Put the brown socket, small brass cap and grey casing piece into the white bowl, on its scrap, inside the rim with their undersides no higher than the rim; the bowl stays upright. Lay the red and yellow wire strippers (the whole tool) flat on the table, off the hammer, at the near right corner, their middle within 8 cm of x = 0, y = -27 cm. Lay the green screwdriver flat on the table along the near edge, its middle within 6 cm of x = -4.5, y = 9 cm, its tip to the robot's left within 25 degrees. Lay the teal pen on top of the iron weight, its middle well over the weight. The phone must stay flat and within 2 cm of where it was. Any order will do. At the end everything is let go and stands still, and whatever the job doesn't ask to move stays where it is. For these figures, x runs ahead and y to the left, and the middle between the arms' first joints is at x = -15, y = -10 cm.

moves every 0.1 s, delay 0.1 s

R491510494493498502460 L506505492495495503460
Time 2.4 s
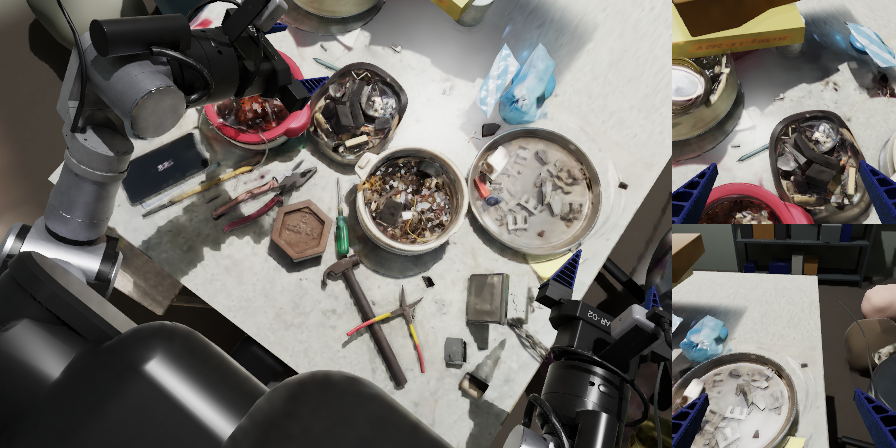C579 R595666268548527583587498450104e532657152 L490666350567557548558499419103e412654271

R481520488486497503460 L512511485490489506460
R476521486484496504460 L519510479489489506460
R476520486484495504460 L519510479490489506460
R476518485484495504460 L517510479491488506471
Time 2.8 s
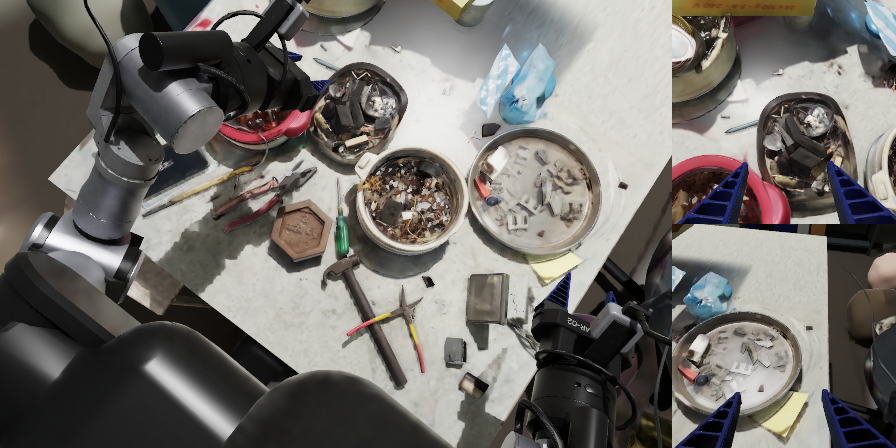C579 R588674263543545578589494455051e534656151 L494671345554569549571494430051e419656273

R475517485484495504476 L517510478491487506486
R475516484485494505492 L515510478492486506500
R475515484485493505500e518497503 L514509477493486506500e523498512
R475515482485493505500 L512510476493486506500e520496513
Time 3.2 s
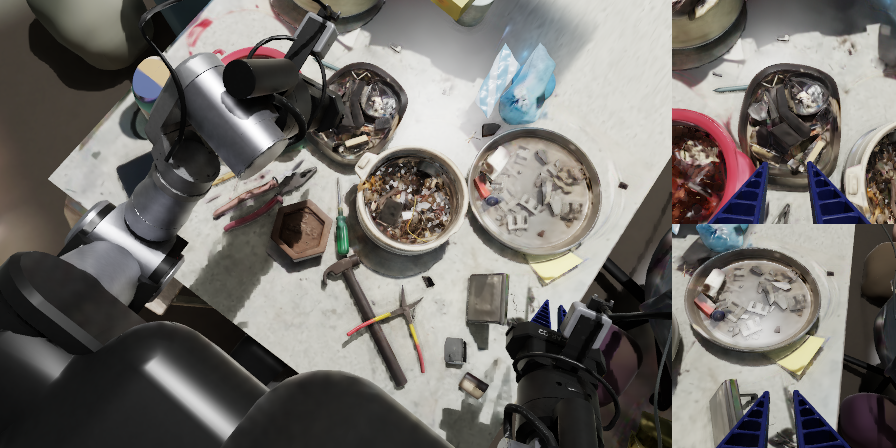C579 R578682256533565568593491463019e539655152 L499676336537579549585493448030e431657277

R474513482485493505500 L509510477494486507500
R474513481485493505500 L509511475495485507500
R474511482486492506500 L502513476496484510500e495417589
R474511480486492506500 L498515473496481512500e520415574
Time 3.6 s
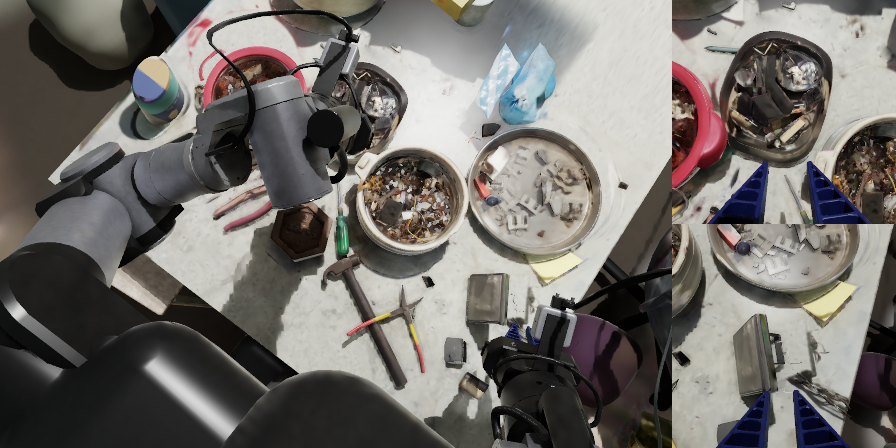C579 R567689248521581554596492474019e545655154 L504679326523585547593494465030e433646293

R475510479486492506500 L493515475497478513500e539422556
R476516481487493506500e522493505 L492511480500479512500e546438535
R480522483488494505500e522490500 L494507484502482510500e546455518
R485522486491494504500 L499504489502489507500
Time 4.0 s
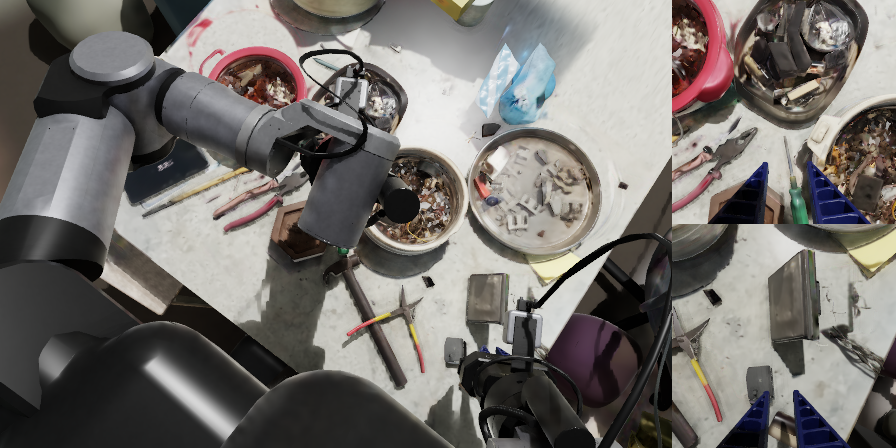C579 R557695240508592539599498485019e551654157 L503684315499589546599506491030e445622311

R492526493496497503500 L501505485501491505500
R498533498e501495489 L500507480500489505500
R499536497e502495490 L501506480501489505500
R499521497 L500507476501494504500e528490494
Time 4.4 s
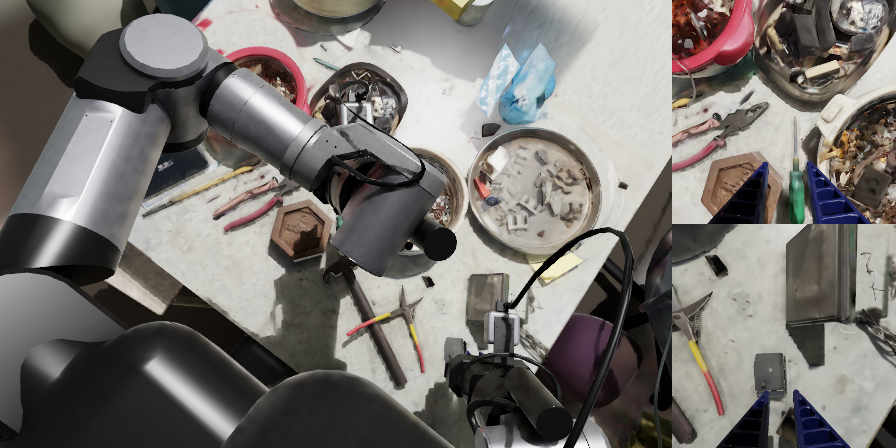C579 R554706238504593535599500489019e553652155 L503687308485588545599513507030e458616311

R499507497 L500509470
L500511466500500501500
L499507479e516495495
L499510482e515495495
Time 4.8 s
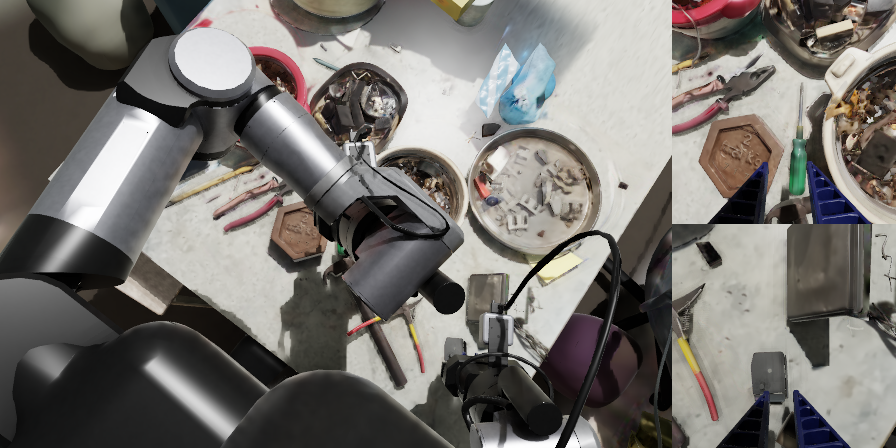C579 R554709237503594534599500489019e553651153 L503691296480588544598516512030e468616307

Re507496501 L500515478
Re509496501 L499518473
L498512484
L499513494e511491496
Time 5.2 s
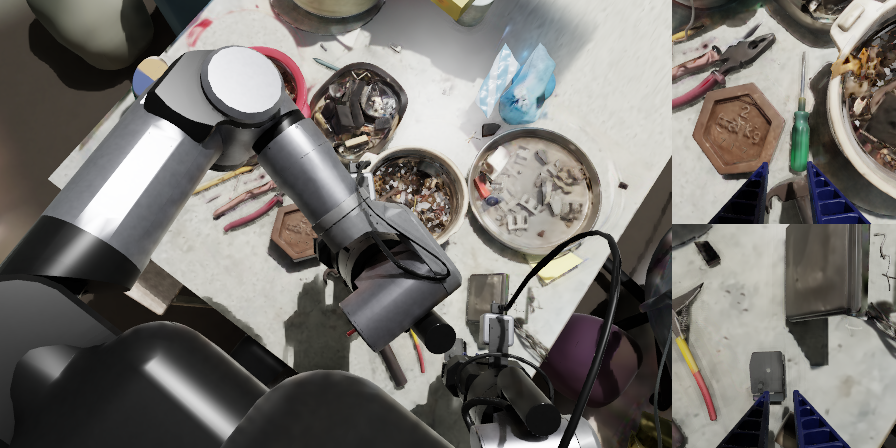C579 R554709237504594534599500489019e555650153 L502696287481588544598516511030e473617304

L500516500e512487498
L500514503
L499512501
L500510500
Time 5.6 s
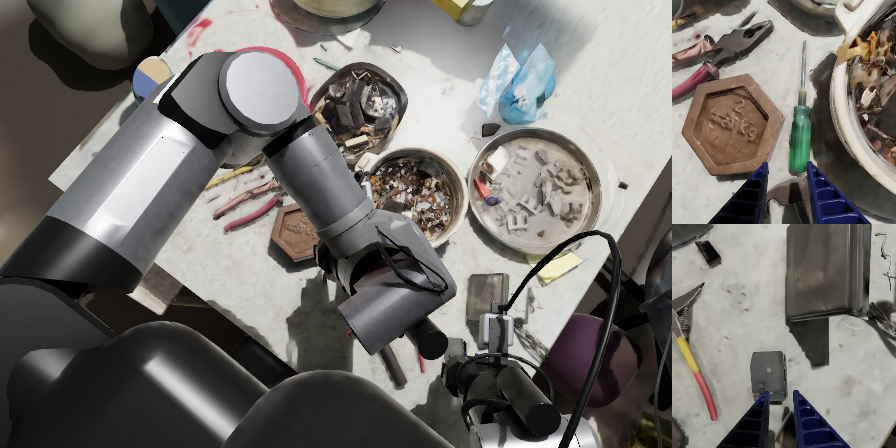C579 R554709237504594534599500489019e555650153 L502702287480587545598516511030e476614303

Re508496501 L500509499e510489497
Re508496501 L500508499e512486497
L501505503
L500506501
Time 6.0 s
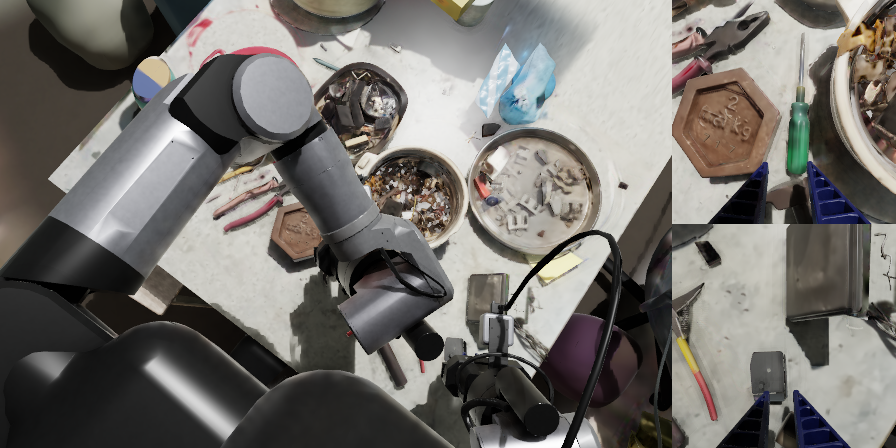C579 R554709237503594534599500489019e557649153 L502705286481587545598516512030e479613302

L500507500
L500505500
L500502500e504496499
Le504495499
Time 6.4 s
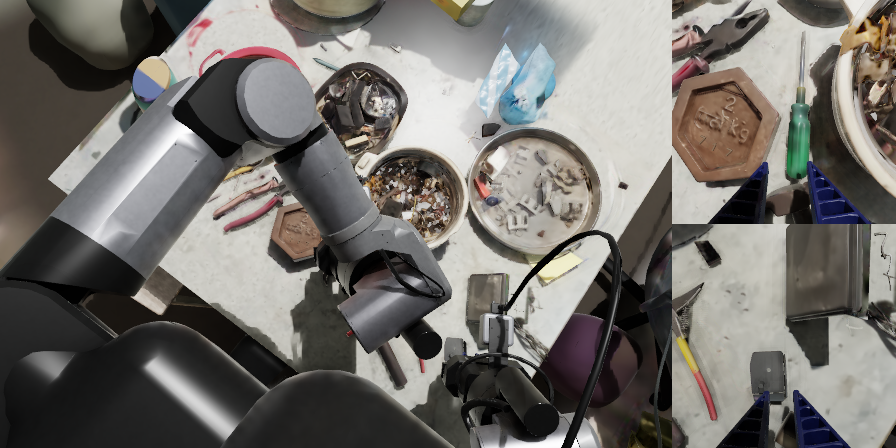C579 R554709237504594534599500489019e557649153 L502707287480587545598516512030e479613301

hold
hold
hold
R501509501 L500512500
R502517502500499500500 L500520500
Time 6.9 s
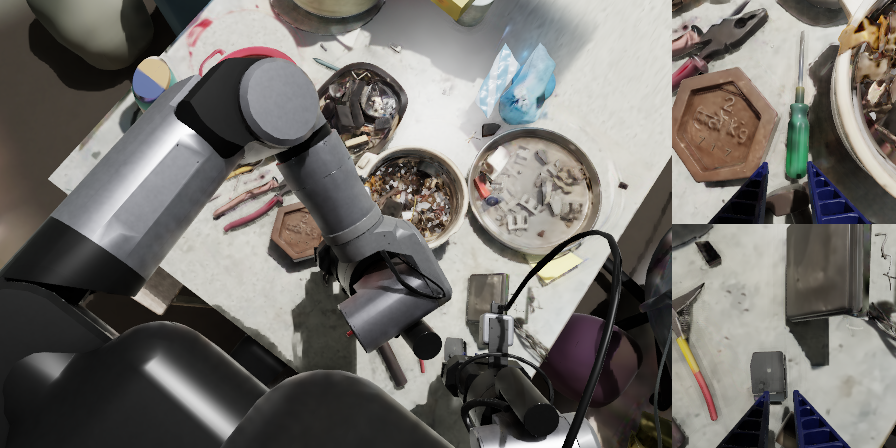C579 R554710237503594535599500489019e557649153 L502708287481587545598516512030e480613301

R502519501 L499521500
R502515501 L500517501
R501512500 L500514501
R501509500499499499500 L500510500e496512498
